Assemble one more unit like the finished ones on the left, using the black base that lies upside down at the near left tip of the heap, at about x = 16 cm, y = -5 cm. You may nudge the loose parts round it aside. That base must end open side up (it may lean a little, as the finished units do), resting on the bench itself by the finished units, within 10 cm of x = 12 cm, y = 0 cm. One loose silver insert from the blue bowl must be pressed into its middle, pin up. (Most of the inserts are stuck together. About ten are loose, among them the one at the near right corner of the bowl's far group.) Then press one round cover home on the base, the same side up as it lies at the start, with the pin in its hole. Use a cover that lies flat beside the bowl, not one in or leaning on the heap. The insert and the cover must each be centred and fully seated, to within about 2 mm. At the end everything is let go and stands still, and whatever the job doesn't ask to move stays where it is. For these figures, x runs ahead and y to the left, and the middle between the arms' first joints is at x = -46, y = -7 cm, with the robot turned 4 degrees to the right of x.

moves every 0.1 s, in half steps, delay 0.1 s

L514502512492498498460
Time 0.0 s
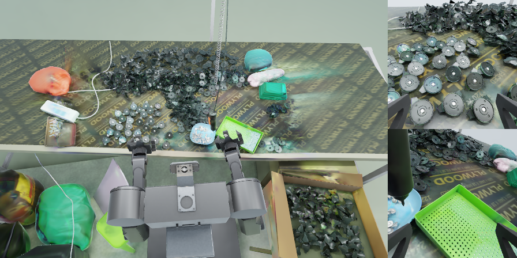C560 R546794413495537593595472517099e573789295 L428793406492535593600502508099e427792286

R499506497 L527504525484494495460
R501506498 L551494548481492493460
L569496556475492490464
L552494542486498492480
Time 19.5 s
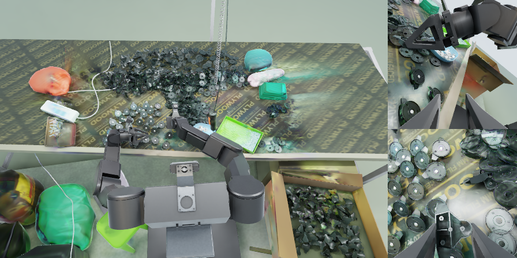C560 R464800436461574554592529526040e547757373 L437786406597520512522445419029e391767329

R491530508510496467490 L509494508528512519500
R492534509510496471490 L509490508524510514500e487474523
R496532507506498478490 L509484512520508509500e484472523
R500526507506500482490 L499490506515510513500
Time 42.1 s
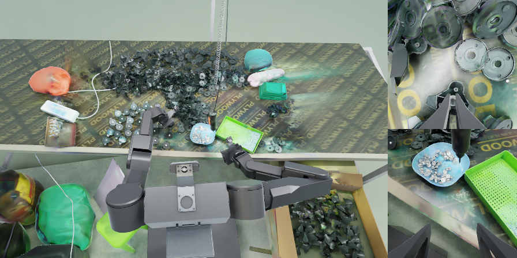C560 R541789387464567565587499549054e625733332 L464813439530594518554499416006e426763358

hold
L496502500
L497502501
hold
L497500501502500501515
L499498502502500501515
L498500499500500500509
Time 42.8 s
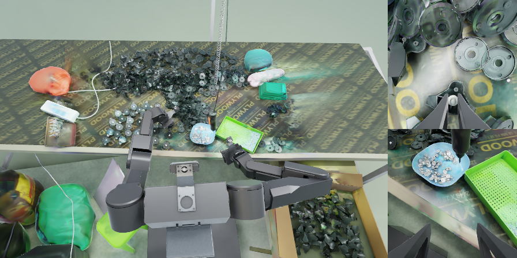C560 R541789387464567565587499549054e625733332 L464814439529594517554499416015e426763359

hold
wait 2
L498488499
L498474499
L513468498497486501537
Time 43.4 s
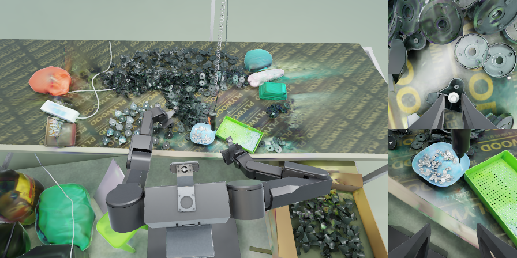C560 R541789387464567565587499549054e625733332 L463813439528595517554499416019e427764358

L526476492494476506537
L552488482495474501523
L554508471489474503505
L545514470488474505500
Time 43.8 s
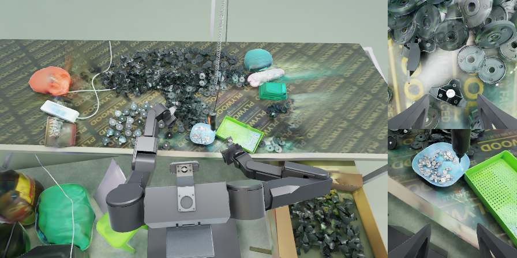C560 R541789387464567565587499549054e625733332 L467807438519597517569499427055e433767357

L539510476490472506500e531518486
L543510474490472506500e528514488
L539514472491478508500
L536514477494488503500
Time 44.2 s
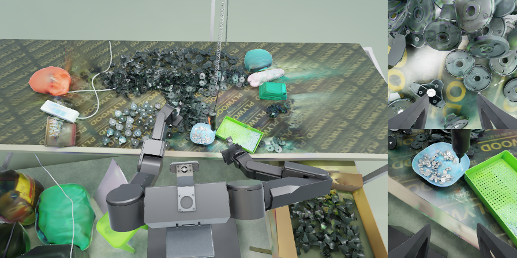C560 R541789387464567565587499549054e625733332 L472808435509599513584500445056e440770355

L530518480496494500500
L516522484495494501500
L518526480495496501500e494502499
L521526480495496501500e491500499
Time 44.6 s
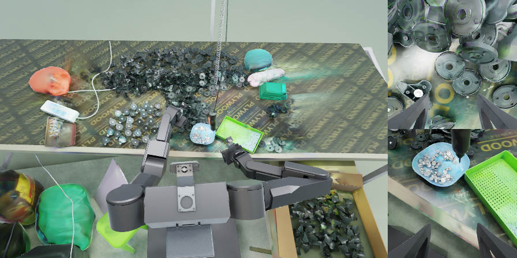C560 R541789387464567565587499549054e625733332 L477808434508599512587499451056e443770354

L508528482494498506500
L492528486494492503500
L497528485494494503500
L499524486
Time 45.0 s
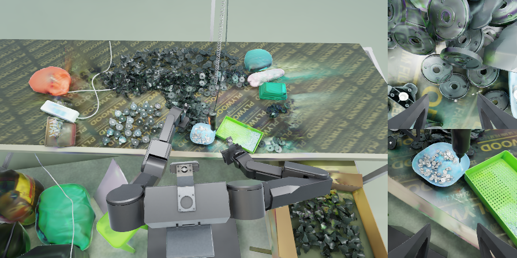C560 R541789387464567565587499549054e625733332 L479810433506599511589500454056e444770355

L499522486e488502497
L501520487e489502498
L493518489
L483516493
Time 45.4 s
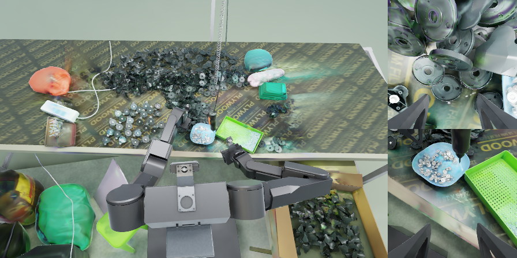C560 R541789387464567565587499549054e625733332 L482811432506599510589499453056e444769355

L482516494
L486514492
L492512493
L499506495
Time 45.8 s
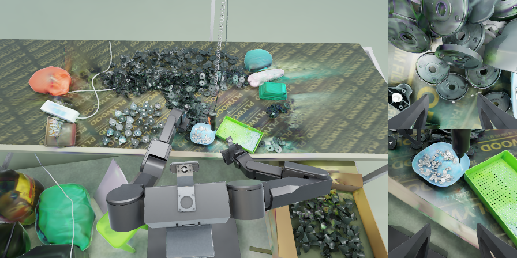C560 R541789387464567565587499549054e625733332 L480812431505599509589500454056e443770355

hold
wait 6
L497506501
L494510499
L492510498
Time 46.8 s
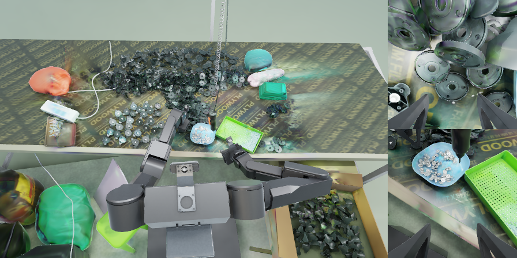C560 R541789387464567565587499549054e625733332 L479813431505599509589499455056e442770355

L495514497
L500512500e482490508
L501508498e482490511
L491502504500502507500
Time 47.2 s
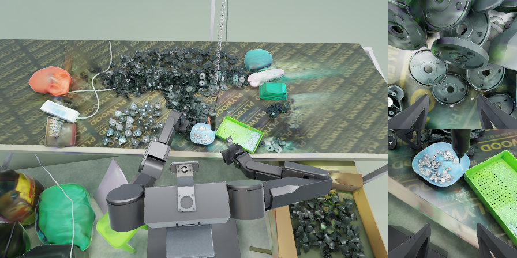C560 R541789387464567565587499549054e625733332 L479816430507599508589497455056e441770354

L498494508
L503492506
L503492506
L503492506
L503492506
L503492506
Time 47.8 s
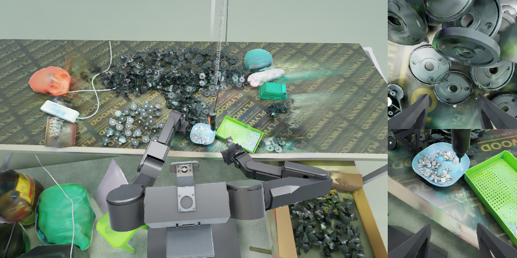C560 R541789387464567565587499549054e625733332 L478817429506600507589498455056e439770355

L503492506
L504492505
L503498502
hold
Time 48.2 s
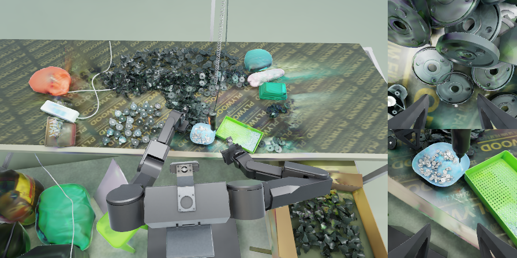C560 R541789387464567565587499549054e625733332 L478816430505600508589499455056e439769355

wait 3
L506500501
L512502503
L512502503
L514502499
L513506498e491490508
L513508498e487488511
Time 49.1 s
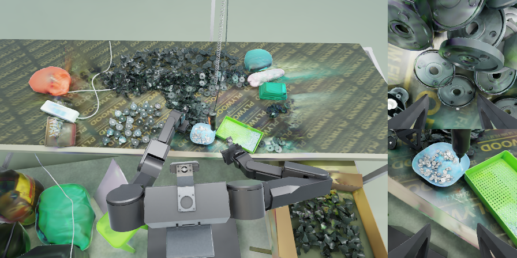C560 R541789387464567565587499549054e625733332 L479817431505600508590499456056e440768356

L500508500
L498508499
L498508499
L498508499
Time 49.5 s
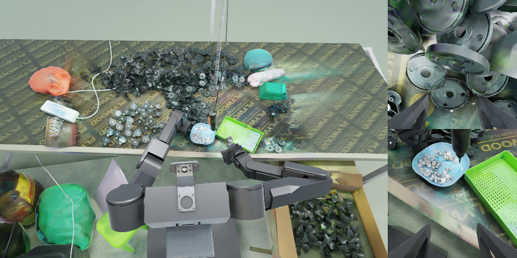C560 R541789387464567565587499549054e625733332 L480817431504600508589500454056e439767357

L498508499
L498508499
L498508499
L498508499
L498508499
L496504500
L492502498
L491502499
L491506499
L492508498e481492505
L495508497e477490508
L493506500
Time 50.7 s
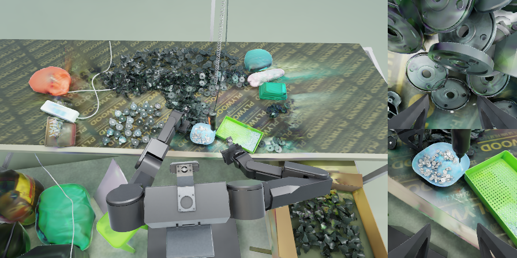C560 R541789387464567565587499549054e625733332 L480817431505600508589499455056e437766358

L497504498
L497502498
L497502498
L497502498
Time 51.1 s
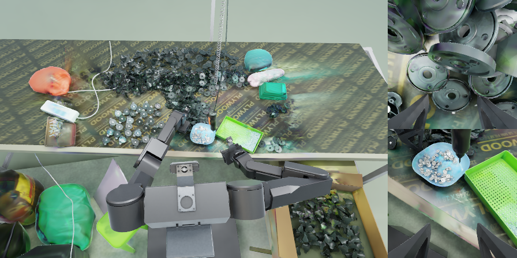C560 R541789387464567565587499549054e625733332 L480818431505600508589500455056e436766359

L496502500
L496502500
L497502498
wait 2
L498502499500500500476
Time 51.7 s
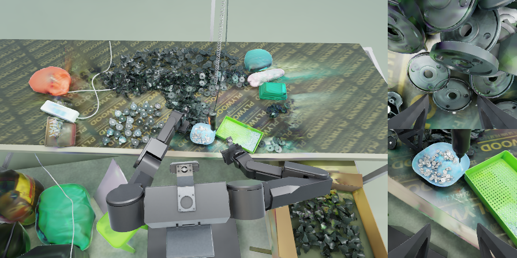C560 R541789387464567565587499549054e625733332 L479818431505600508589499455056e436766358

L498502499500500500476
L498502499500500500488
L499502497500500500492
L498502499500500500492
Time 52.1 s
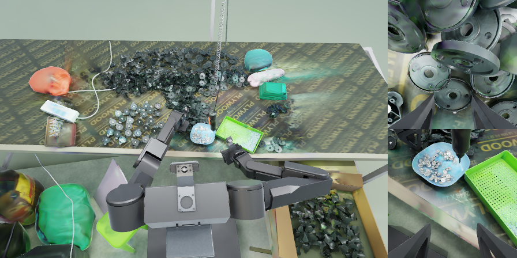C560 R541789387464567565587499549054e625733332 L479818431505600508589499455041e436766358

L498502499500500500492
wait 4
L499498495
L495498488
L495492481
L497490473
L496480484501514498490e466494499
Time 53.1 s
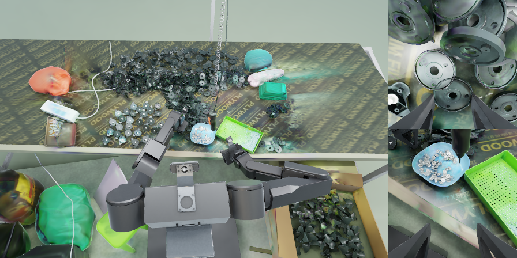C560 R541789387464567565587499549054e625733332 L477816429504600509589500455041e433766357

L491470495501524498490e458478513
L471468511503532506490
L480454523505534499490
L483458522504536500490
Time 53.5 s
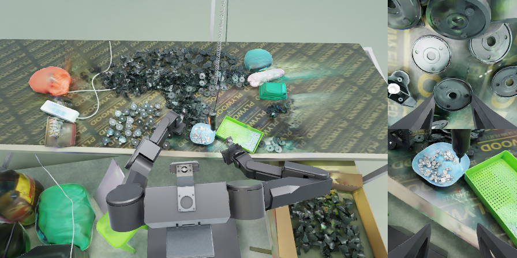C560 R541789387464567565587499549054e625733332 L474813427507600506580498439041e426764358

L478468515503536502490e462450529
L475472516502534501490e463444532
L463474520503534506490
L469478517501532503490
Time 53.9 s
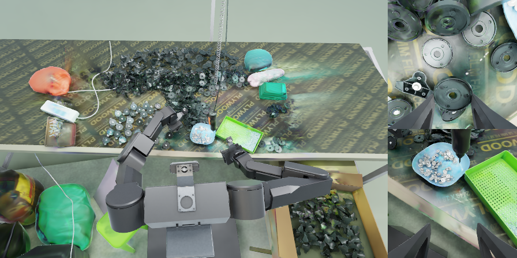C560 R541789387464567565587499549054e625733332 L470807429509599505559499419041e419755363

L473484515499534502490
L479492513501518503490e486454524
L478496515501510503490e485456522
L473500510501520505490
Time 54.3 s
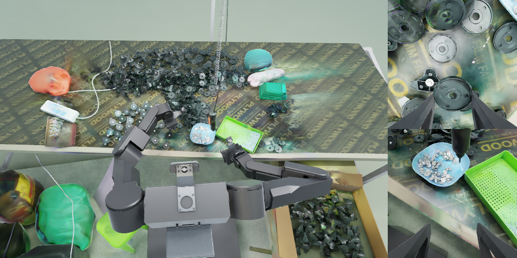C560 R541789387464567565587499549054e625733332 L467805430511599504542499409041e416748367

L478498510499514502490
L480498511501512503490
L485496510502508501490
L490500510e500476512
